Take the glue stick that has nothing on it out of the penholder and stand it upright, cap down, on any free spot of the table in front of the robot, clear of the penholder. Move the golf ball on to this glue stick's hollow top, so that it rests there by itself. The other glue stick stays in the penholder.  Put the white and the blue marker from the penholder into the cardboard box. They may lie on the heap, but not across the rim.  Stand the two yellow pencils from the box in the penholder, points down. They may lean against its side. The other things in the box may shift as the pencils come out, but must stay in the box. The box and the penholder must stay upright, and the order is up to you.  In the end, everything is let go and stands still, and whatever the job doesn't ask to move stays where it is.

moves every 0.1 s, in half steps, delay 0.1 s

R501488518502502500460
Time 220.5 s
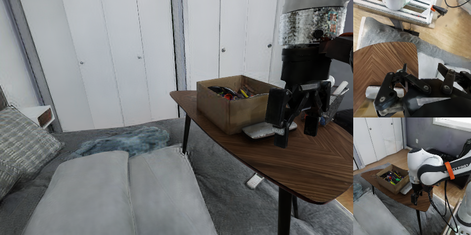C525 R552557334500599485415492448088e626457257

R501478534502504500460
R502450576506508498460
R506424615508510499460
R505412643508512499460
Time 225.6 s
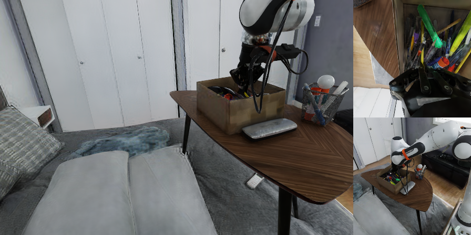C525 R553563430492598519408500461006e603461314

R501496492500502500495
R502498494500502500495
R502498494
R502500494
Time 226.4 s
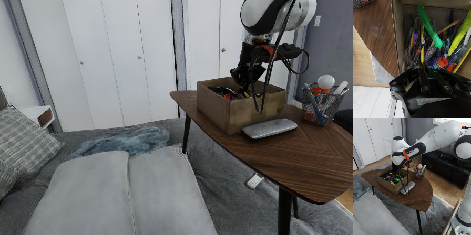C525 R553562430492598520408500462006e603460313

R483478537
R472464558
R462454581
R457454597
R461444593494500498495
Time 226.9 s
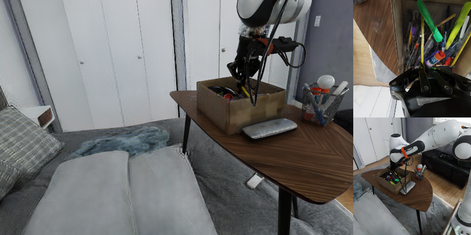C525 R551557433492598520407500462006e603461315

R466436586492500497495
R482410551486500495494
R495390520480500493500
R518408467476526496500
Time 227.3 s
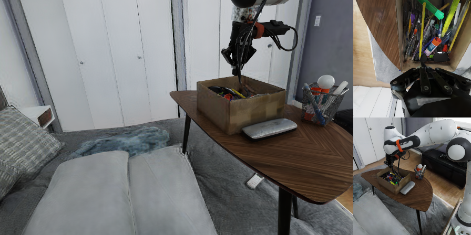C525 R548546440494599515407500463001e601464320

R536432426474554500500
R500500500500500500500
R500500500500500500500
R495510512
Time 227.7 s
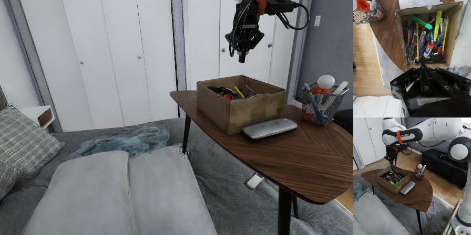C525 R551536433498600509403500474001e601463318

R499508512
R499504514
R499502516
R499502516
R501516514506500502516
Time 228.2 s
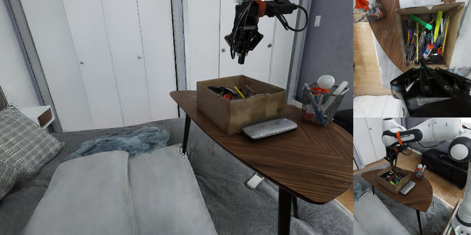C525 R551537433498600508404500474001e601463318

R501532512512500503516
R502558506522498506514
R504578494529500508500
R509574485528500506500
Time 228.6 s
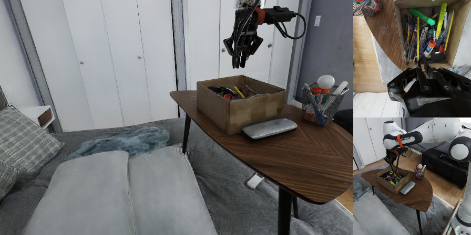C525 R550542436496599515404500474017e602462317

R514560477524500506500
R514530479516500503500
R511508485512500503500
R509494491508500503500
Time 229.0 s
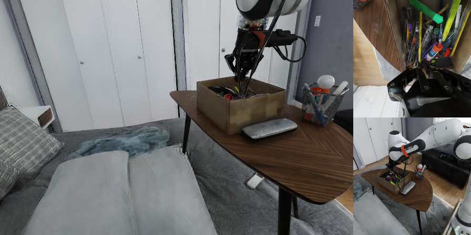C525 R551552434493597524404500474017e603460313

R506490494
R504492498
R502494500
R502496500
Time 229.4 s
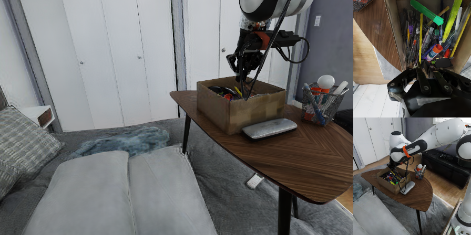C525 R551552433493596526404500474017e604459311

hold
hold
hold
hold
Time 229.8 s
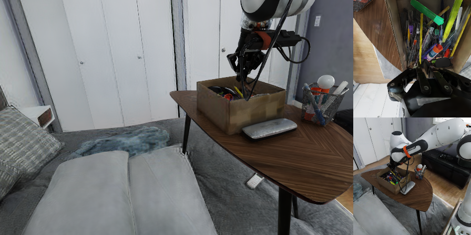C525 R552551433492596527404500474017e604459310

hold
R498510502
R498518500
R498538500
R498554502
R495560508
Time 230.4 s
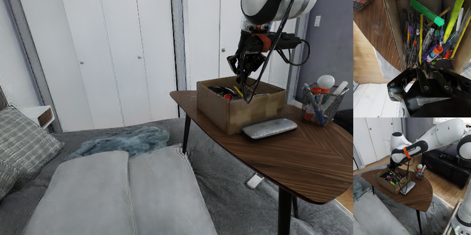C525 R552554432492596527404500473017e604459310

R495558514
R495546518
R495536518
R495522516
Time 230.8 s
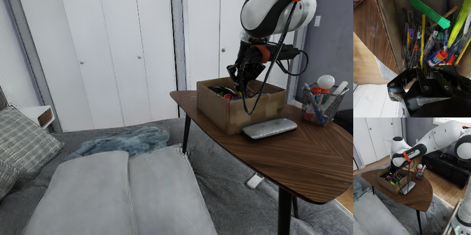C525 R552561432492596527404500473017e603460312

R495514514
R495508512
R495508512
R495508512
R495508512
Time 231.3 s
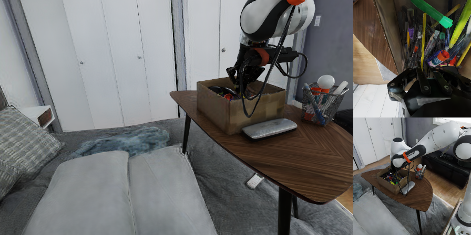C525 R552562433492596527404500473017e603460313

R495506510
R495502510
R497498508
R498498504
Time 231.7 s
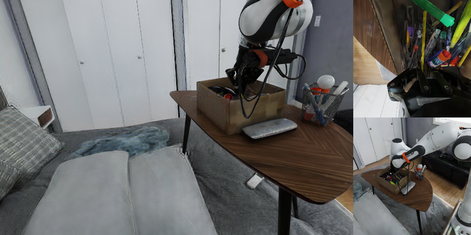C525 R551563434492596527404500473017e602461314

hold
hold
hold
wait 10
R502498498498500500484
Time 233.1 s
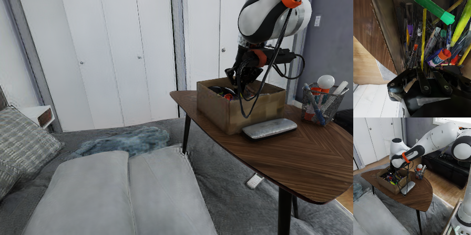C525 R551563434492596527404500473017e602461315

R500498498500500500484
R500498500500500500486
R500496500500500500495
R500496500500500500495
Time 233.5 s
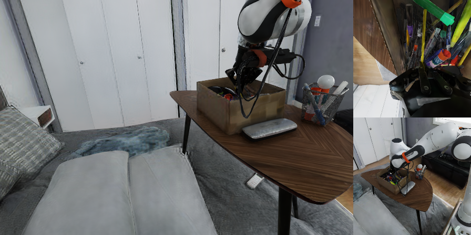C525 R551563434492596527404500473006e602461315

R502496500500500500495
R502498500
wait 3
R500490502
R500482504
R497462508
R495446512
R498414496486500497495
R504390478473498492495
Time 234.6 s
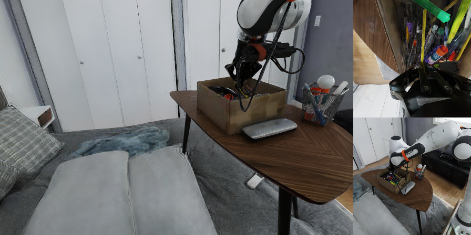C525 R551558435493596526403500474006e602461314

R510390449468512494495
R511400427470524500495
R522442393478552504495
R534478366486574505495
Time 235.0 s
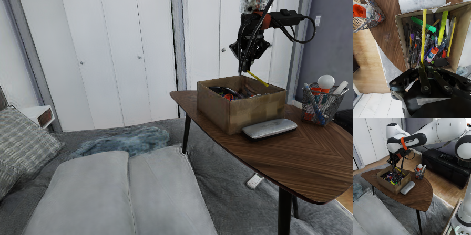C525 R555541428500599512402502483006e604459310

R544502343492588505495
R553514323496596506495
R560518314498598506495
R564518310498600504495
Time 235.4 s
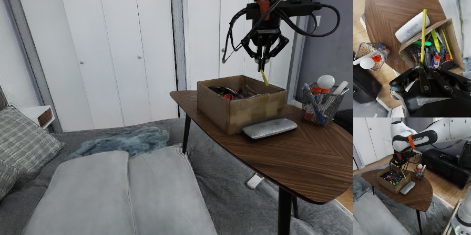C525 R561539409503600506404501527006e609455297

R559536320500592504495
R555552330500584504495
R547584349502570506495
R542608367504558506495
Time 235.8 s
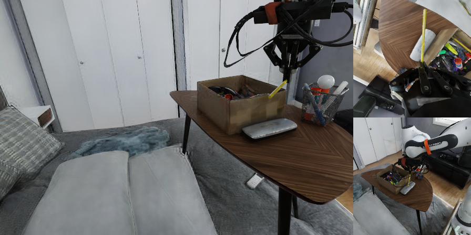C525 R570542384506600502426503567006e616453277

R532632398506544506495
R526648422506534504495
R516646453506522504495
R506640476506514504495
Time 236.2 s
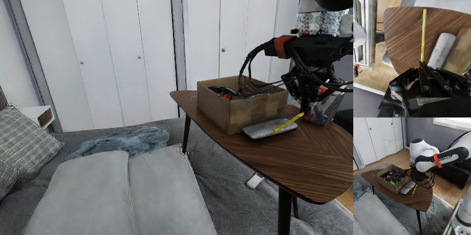C525 R575560369506600501442503581006e619454266

R499610492506508504495
R494586500504504504495
R494558506502504504495
R493540508502502504495
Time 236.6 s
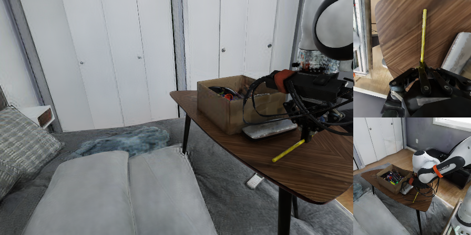C525 R577575366506600502445502583006e617453269

R493526510504502504495
R493520508504502504495
R494516506
R494514504
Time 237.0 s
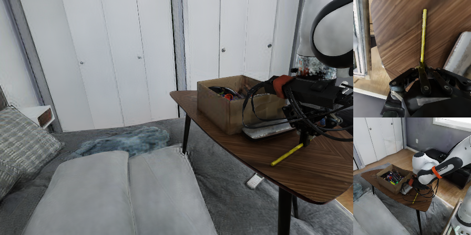C525 R576577366506600502445502583006e616453271

R494514504
R494514504
R494514504
R496510502
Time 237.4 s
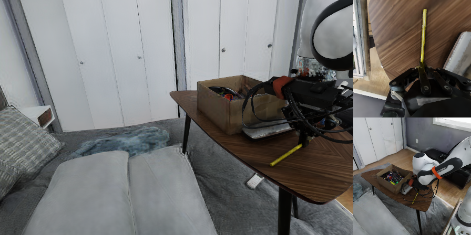C525 R576578367505600503445500584006e616453271

R498506502
hold
hold
hold
